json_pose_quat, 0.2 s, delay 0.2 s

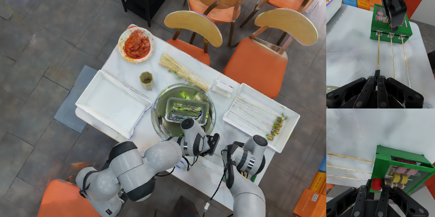R 415 -282 80, -48 -16 -86, 31 -95 0, 33. L 443 -114 44, -12 -59 -80, -97 -8 21, 2. Camera 352 144 1475, 12 8 -99, 52 -85 0
{"right": {"position": [0.415, -0.282, 0.080], "rotation": [0.040, 0.953, 0.152, -0.257], "gripper": 0.033}, "left": {"position": [0.443, -0.114, 0.044], "rotation": [0.280, 0.720, -0.616, 0.155], "gripper": 0.002}}

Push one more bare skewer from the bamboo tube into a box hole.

{"right": {"position": [0.412, -0.284, 0.068], "rotation": [0.045, 0.953, 0.160, -0.255]}, "left": {"position": [0.444, -0.132, 0.043], "rotation": [0.280, 0.719, -0.617, 0.155], "gripper": 0.000}}
